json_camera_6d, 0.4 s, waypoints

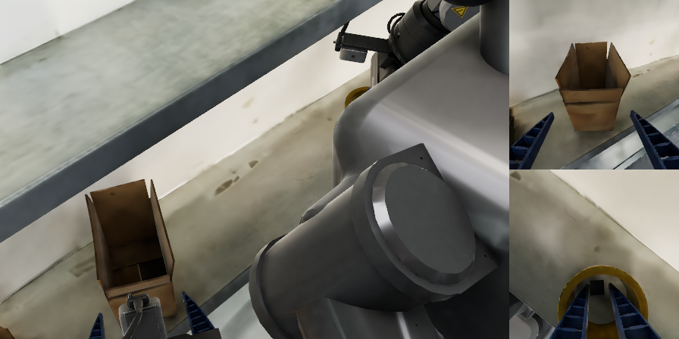R 194 -103 1076, -39 55 74, 13 -76 64, 25. L -136 177 747, -27 -54 80, 96 -22 18, 100. Camera 788, 0 -64 -77
{"right": {"position": [0.194, -0.103, 1.076], "rotation": [-0.909, -0.350, -0.225, 0.134, -0.759, 0.637], "gripper": 0.025}, "left": {"position": [-0.136, 0.177, 0.747], "rotation": [-0.076, -0.815, -0.574, 0.960, -0.216, 0.180], "gripper": 0.100}}

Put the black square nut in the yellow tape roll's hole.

{"right": {"position": [0.198, -0.117, 1.058], "rotation": [-0.861, -0.407, -0.305, 0.132, -0.758, 0.638], "gripper": 0.025}, "left": {"position": [-0.136, 0.177, 0.747], "rotation": [-0.076, -0.815, -0.574, 0.960, -0.216, 0.179], "gripper": 0.101}}
